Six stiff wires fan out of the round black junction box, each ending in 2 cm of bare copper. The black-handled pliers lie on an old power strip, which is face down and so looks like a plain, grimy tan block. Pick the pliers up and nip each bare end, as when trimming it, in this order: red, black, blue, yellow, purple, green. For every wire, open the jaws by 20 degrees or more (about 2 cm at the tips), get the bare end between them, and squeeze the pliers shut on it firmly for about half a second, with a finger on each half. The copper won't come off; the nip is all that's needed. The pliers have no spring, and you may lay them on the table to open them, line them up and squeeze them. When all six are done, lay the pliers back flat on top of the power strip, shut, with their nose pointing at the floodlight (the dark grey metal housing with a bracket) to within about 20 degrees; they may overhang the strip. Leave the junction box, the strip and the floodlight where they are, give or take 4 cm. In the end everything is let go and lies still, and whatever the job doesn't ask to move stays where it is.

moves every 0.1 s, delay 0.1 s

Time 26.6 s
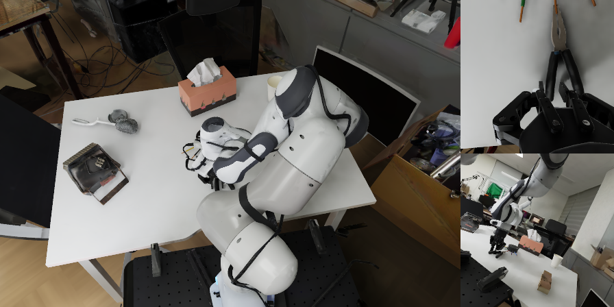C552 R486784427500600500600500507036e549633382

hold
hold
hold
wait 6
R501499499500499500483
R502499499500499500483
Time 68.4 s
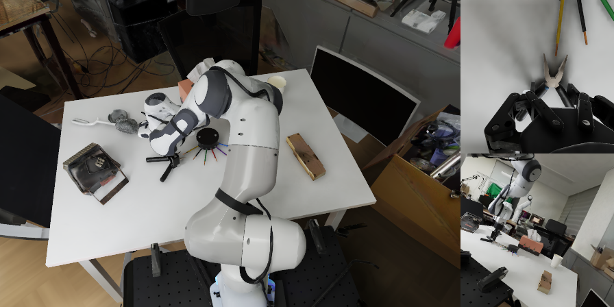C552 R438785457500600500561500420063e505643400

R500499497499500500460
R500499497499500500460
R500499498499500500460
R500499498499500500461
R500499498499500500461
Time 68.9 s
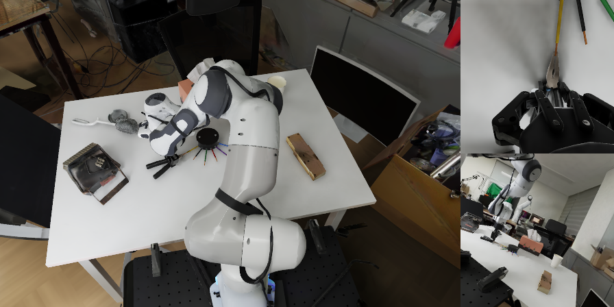C552 R438785457500600500561500421039e505642400

R500499498499500500461
hold
hold
R500499499499500500531
R500498499500500500531
R499489500500500500531
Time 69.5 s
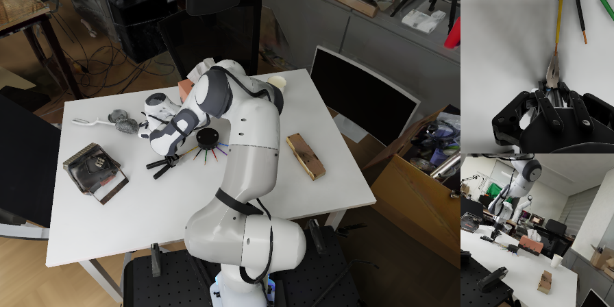C552 R438785456500600500561500420046e505642400

R499479501500500500524
R500473502500500500515
R502471502500500500506
R492480498500504500481
R480489494500509500481
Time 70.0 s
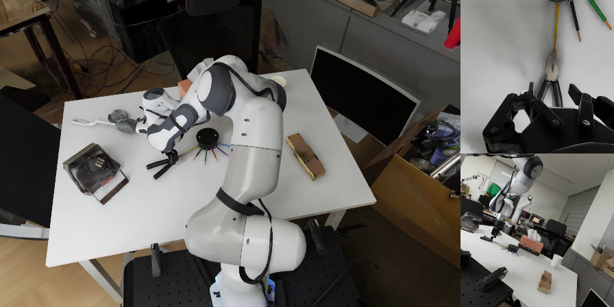C552 R437777456500600500559500420068e506638398

R468498491500515499469
R460503490500519499479
R463506493500517499488
R471509500501514499500
R483511506501509499500
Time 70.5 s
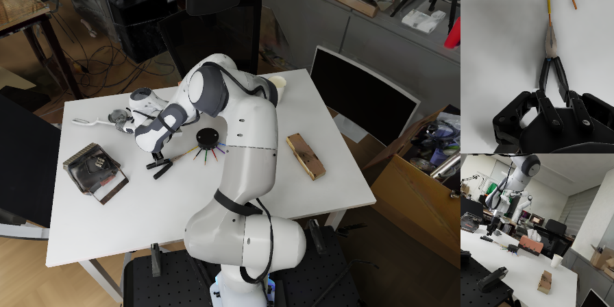C552 R425775450499600499545499411037e501637397

R490512510501506499500
R494516512501504499500
R495520512501503499500
R494524512
R493527512
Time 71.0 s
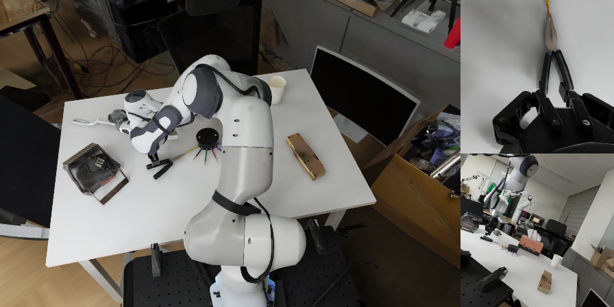C552 R424777450500600499542499409037e498638397

R495524510
R497521509
R497516509
R496512511
R495511511
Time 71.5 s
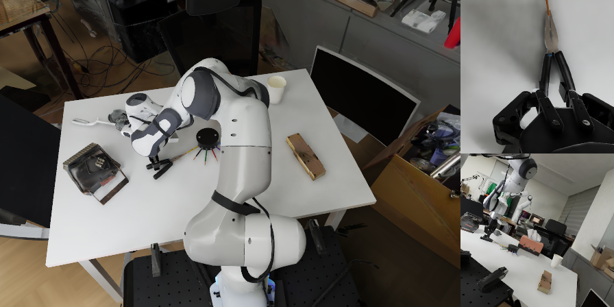C552 R424781450501600498541498409037e497641399

R495511511
R495511511
R495511511
R495510510
R495508507
R497505504
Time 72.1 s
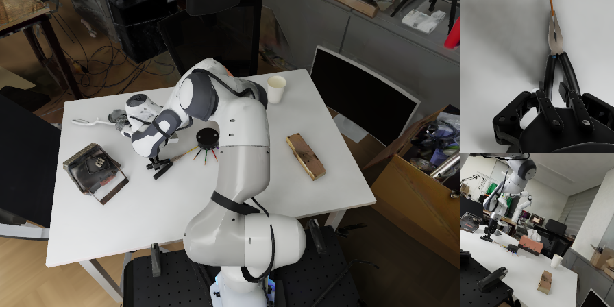C552 R423784452501600499540499408037e496642399

R499501502
hold
R501497500
R501497500
R501498499
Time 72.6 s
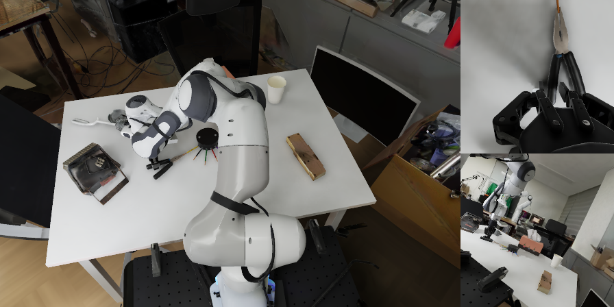C552 R423784453500600500540500408037e495644400

R501498499
R501498499
R501498499
R501498499
R501498499
R502498497500499500492
R502498495500499500492
R502498495500499500485
R502498495500499500491
R502498496500499500473
R502498496500499500480
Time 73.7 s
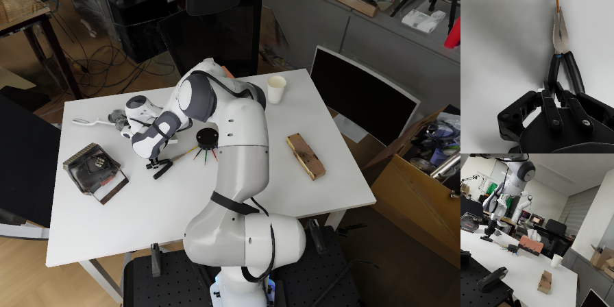C552 R423784453500600500541500409020e495644400

R501498500501506501480
R500498504502512501480
R500498512502523501490
R500498517502530500490
R500499519501531499490
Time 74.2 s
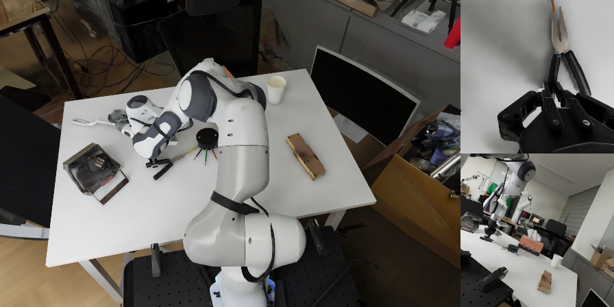C552 R423784455499600502524503403019e495644400

R500499519500530499490
R499499514499521499490
R499499508499513499490
R498490505497506499490
R498482503496504499490
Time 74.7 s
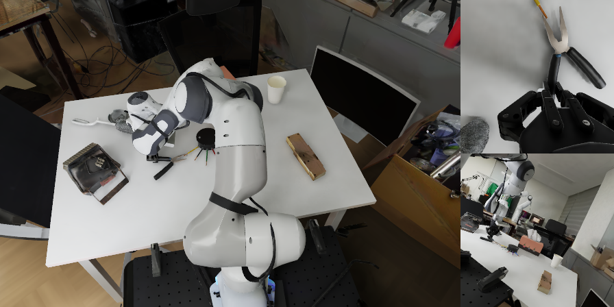C552 R423783460499600504501504400019e493644399

R499482500496500499490
R500484496496497499490
R502489491496491499490
R504494486496486499490
R505497483496483499490
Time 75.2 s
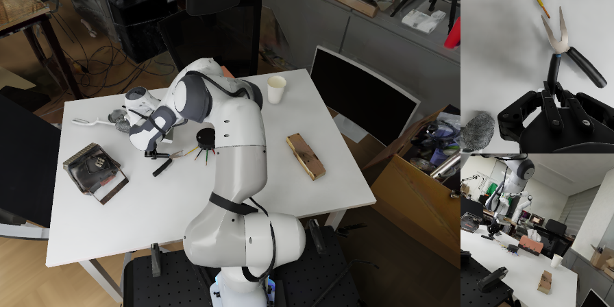C552 R422780460499600503504503400019e493642399

R506497483496481499490
R506497486497484499490
R506497489498487499490
R506501493498491499490
R505504495498493499490
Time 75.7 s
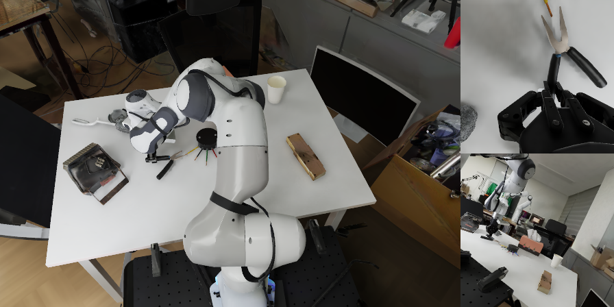C552 R422781456499600501519501402019e494642399

R504503497498495499490
R503503498498496500490
R503502498499497500490
R502502498499497500490e499500500
R502502498
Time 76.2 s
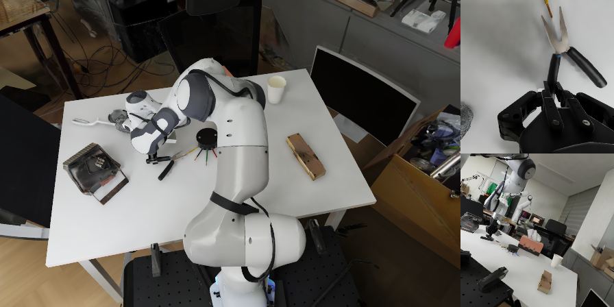C552 R423781456500600501522501402019e494642399

R502502499
hold
hold
hold
hold
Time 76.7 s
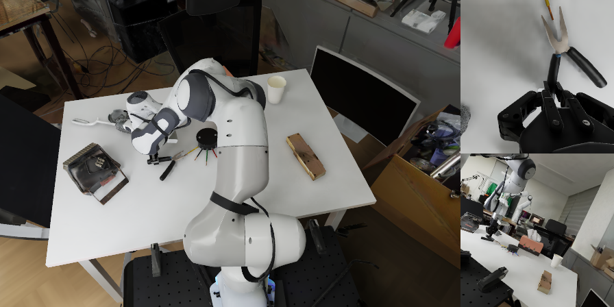C552 R424782456500600501525501403019e495642399

R498500499
R498500499
hold
hold
hold
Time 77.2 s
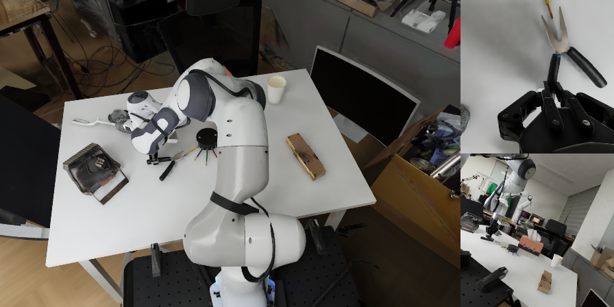C552 R424782455499600500524500403019e494642399

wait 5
R501505500500499500490
R502511499500497500490
R502509498500497500490
R501507497
R500504497
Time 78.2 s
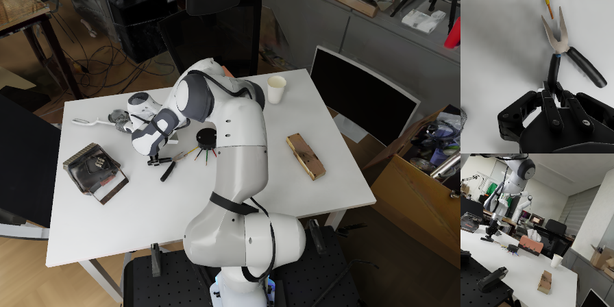C552 R424783455500600500526500403019e494642399

R500503499
R500502499
R500502500
R500502500500499500516
R500502500500499500516
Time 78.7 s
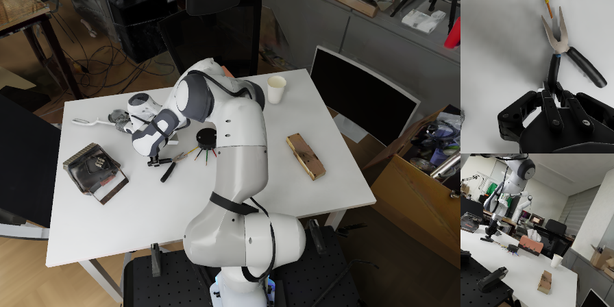C552 R424784454500600500526500404019e494642399

R500493500500499500516
R499485501500500500509
R499477501
R501471501
R510476496499493499519
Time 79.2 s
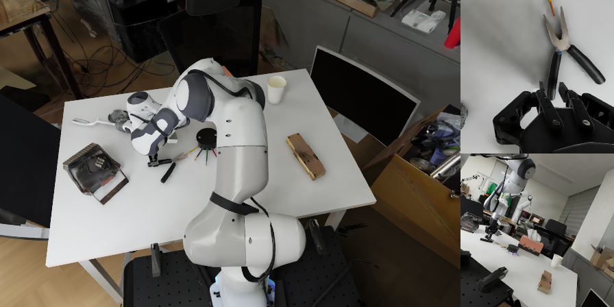C552 R422780456498600501527502404035e495641398

R520483491498487498519
R527490487498481498535
R531495486498477498525
R532497487499475498532
R531498488500474499522
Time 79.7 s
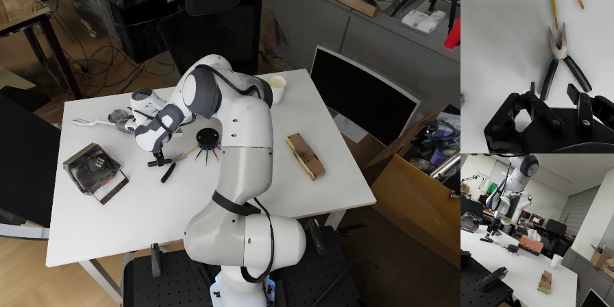C552 R430778454499600500548500412075e500637397

R525498490500478499513
R519498492500483500500
R511505496500489500500
R506512499501494500500
R501516501501497500500
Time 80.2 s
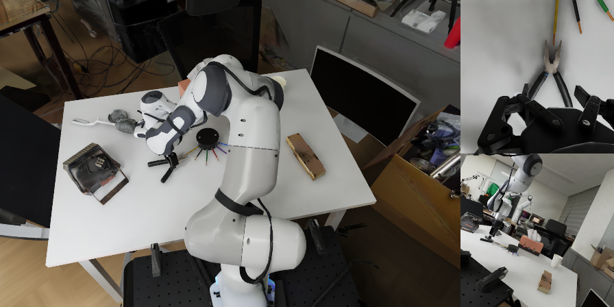C552 R436779452500600499564499423088e504637397

R499520503
R498518501
R497514500
R497509501
R497506503
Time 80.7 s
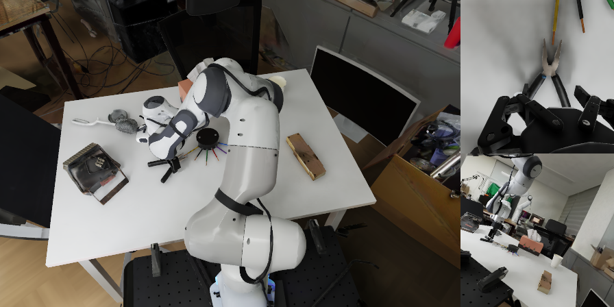C552 R437784450500600499566499425088e504639399

R497504504
R498503505
R498503505
R498503505
R498503504
R498503503
R498503502
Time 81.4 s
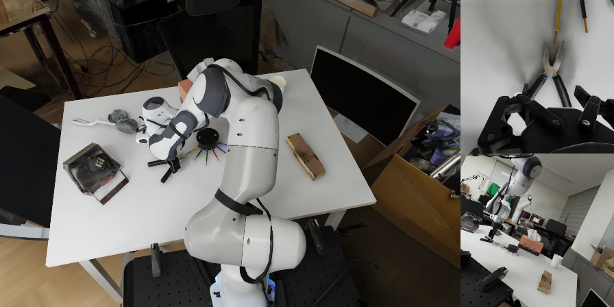C552 R437785451500600500566500425088e504640399

R499501501
hold
hold
hold
hold
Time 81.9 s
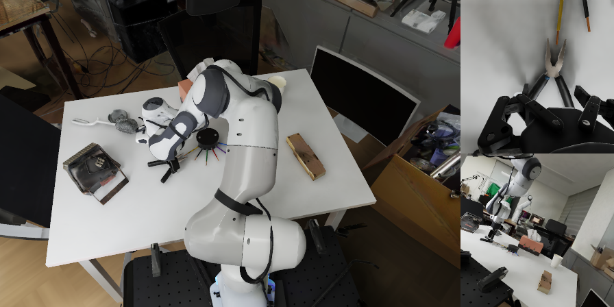C552 R436785452500600500565500424088e504641399

hold
R501499499500500500488
R501499499500500500487
R501499499500500500478
R501499499500500500488
R501498499500500500460
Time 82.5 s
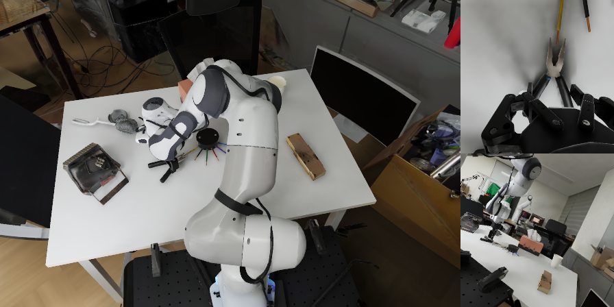C552 R436785452500600500565500424070e504641399

R501498499500500500460
R501498499500500500460
R501498499499500500460
R501498499499500500460
R501498499499500500460
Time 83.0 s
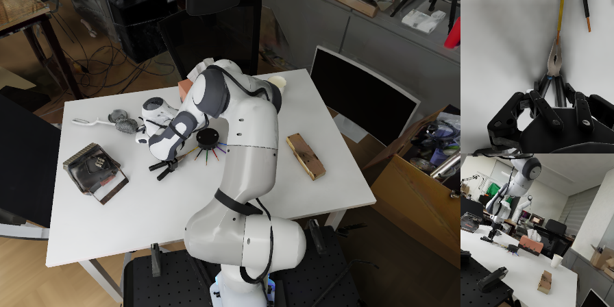C552 R436785452500600500565500424055e504641399

R501498499
R501498499
R501498499
R501498499
R501497499499500500516
R501497499500500500516
R501488499500500499516
R500479499500499499511
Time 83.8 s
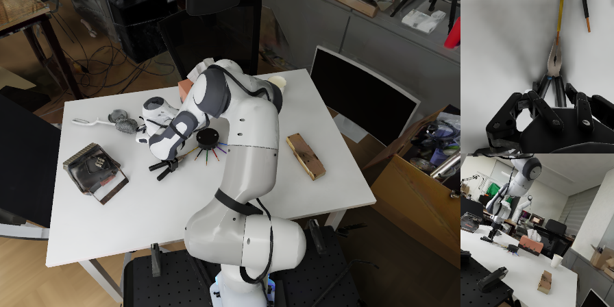C552 R437785452499600500565501424069e505640399

R500473497
R500471497
R493479495499504499481
R486488494499509499481
R477497493499515500469
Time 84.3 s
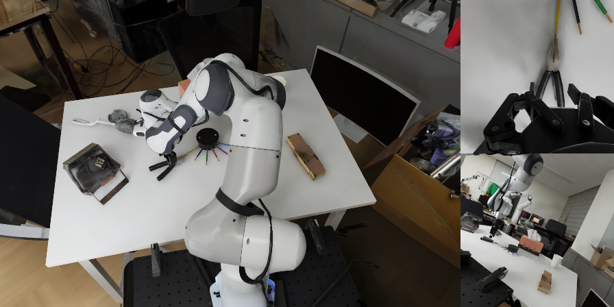C552 R435776452499600500563501422058e505635397

R471503493499519499479
R473507495500517499488
R477509499500514499500
R484511503501509499500
R489513505500506499500
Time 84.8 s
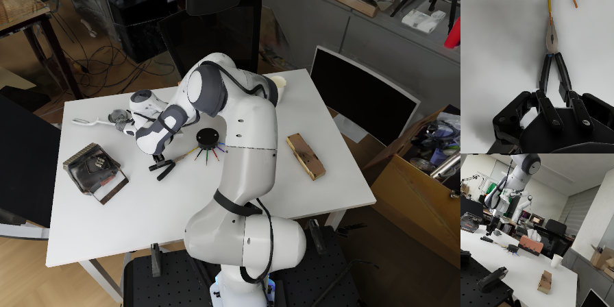C552 R427775449499600499549500413037e501635396

R492517506500504499500
R493520507500503499500
R493524507
R492527507
R494524505
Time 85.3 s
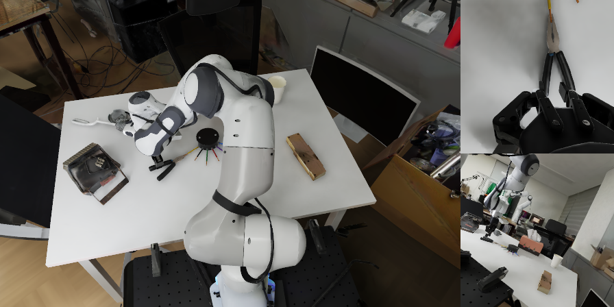C552 R427779449500600499547499412037e499637397

R496521504
R496516504
R495512506
R494510507
R493510507
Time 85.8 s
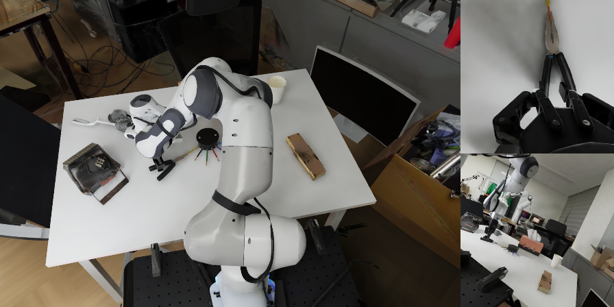C552 R428781449500600498546498411037e498639398

R493510506
R493510506
R493509505
R495507504
R498505503
R500502502
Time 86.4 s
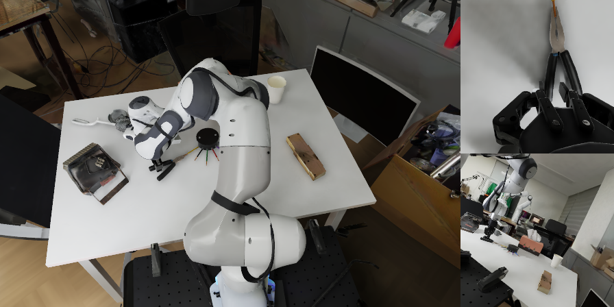C552 R426784450500600499545499411037e497641399

R501500502
R501498501
R501498500
R501498499
R501498498
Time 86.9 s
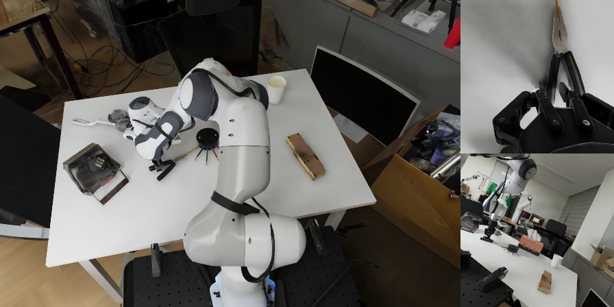C552 R426784451500600500545500411037e496642399

R501498498
R501498498
R501498498
R501498498
R501498498500500500483
R501499497500499500483
R501499497500499500466
R501499498500499500476
R500498502501506501480
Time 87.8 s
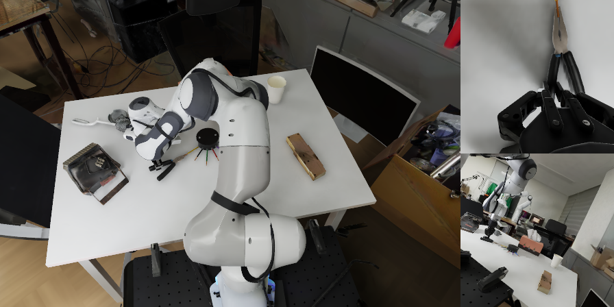C552 R426784451500600500546500411019e496642399

R499498506502512502480
R498499513502523501480
R498499519502531500490
R499499522501532499490
R498500522501530499490
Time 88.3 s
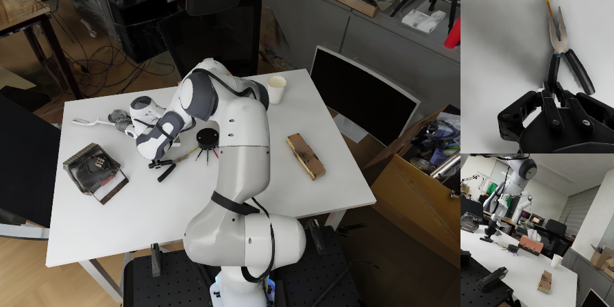C552 R425784453498600502526502403019e496642399

R497500517500521499490
R496499512500512499490
R496491508498506499490
R496482506496504499490
R497476505496503499490
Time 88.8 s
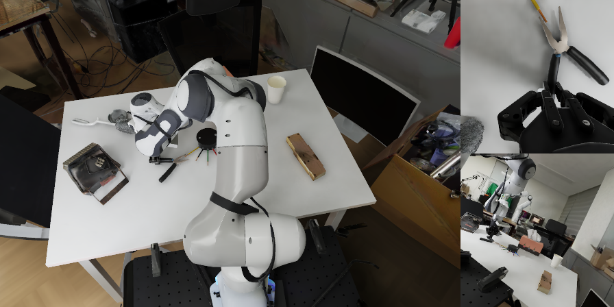C552 R425783457498600503505503400019e495641398

R498472504497501498490
R504463501497506498490
R511457498497512499490
R524459492497529499490
R537462487497544499490
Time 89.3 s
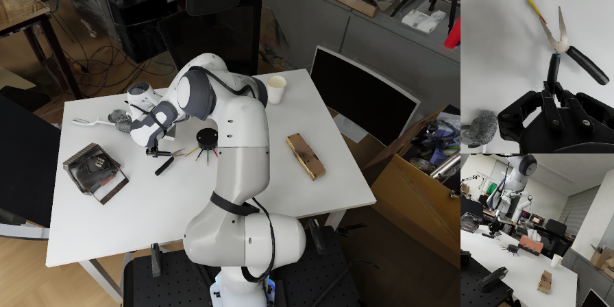C552 R425772460498600502493502400019e496635396

R545472483497554498490
R548479482498559499490e500458471
R548486483499561499490e496462472
R546489484499562499490
R544490485500563499490
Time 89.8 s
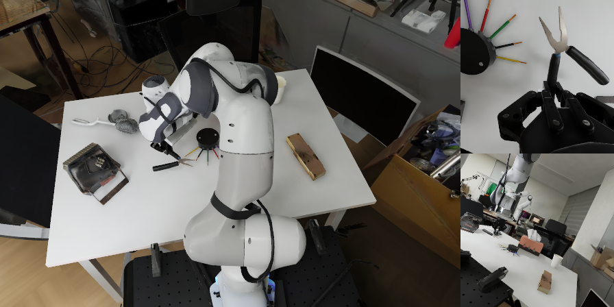C552 R440766456499600500434499425019e499624389

R542491486500563499490
R542491486500563499490
R541492486500563499490
R541492487500562500490
R540492487500562500490
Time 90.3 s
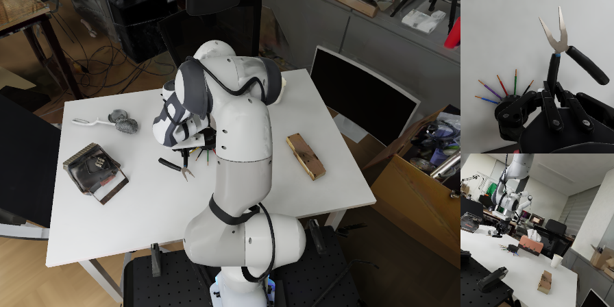C552 R459766451500600500400500502019e499616383

R540492487500562500490
R540492487500563500490
R539492488500563500490
R539492488500563500490
R539492488500562500490
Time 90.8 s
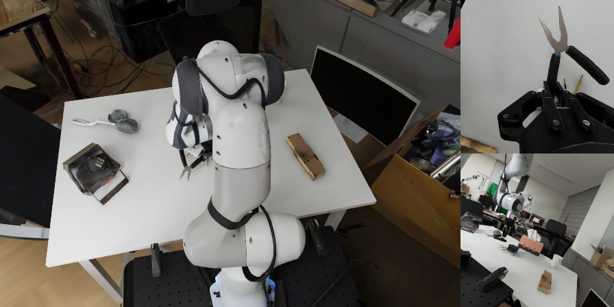C552 R475766447500600500432500573019e499612378

R538493488500562500490
R538494489500562500490e490490486
R537496489500562500490e490492488
R537498490501562500490
R536500490501562500490
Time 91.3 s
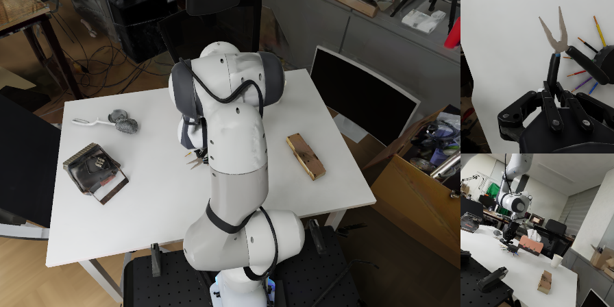C552 R492766443501600499504501600019e498609375

R537503490501562500490
R537506491500562500490
R537512492500562501490
R537520494501562501490
R529531497501550500490
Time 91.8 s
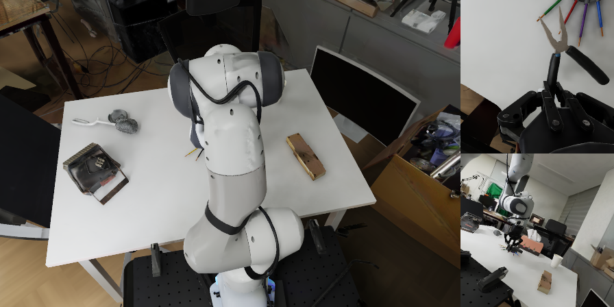C552 R506768438500600499569500573019e497610375

R523541499500538500490
R513540503500523500490
R505535507500513500490
R499524511501507501490
R496514513501504501490
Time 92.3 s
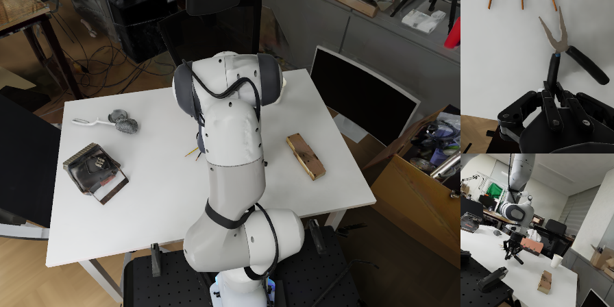C552 R515780435502600499591499541019e498616382

R495508513501502502490
R495504512
R496503511
R496503510
R497504508
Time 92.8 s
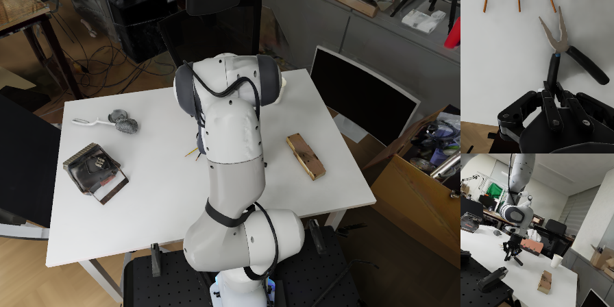C552 R514780436501600500592499539019e498618384

R498504505
R499503502
hold
hold
hold
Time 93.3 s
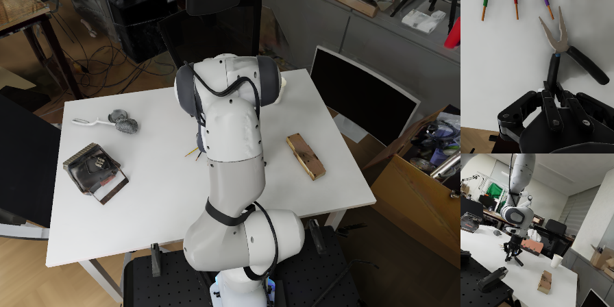C552 R513782438500600500592500539019e498619385

R500498499
R500498499
R500498499
R500498499
R500498499
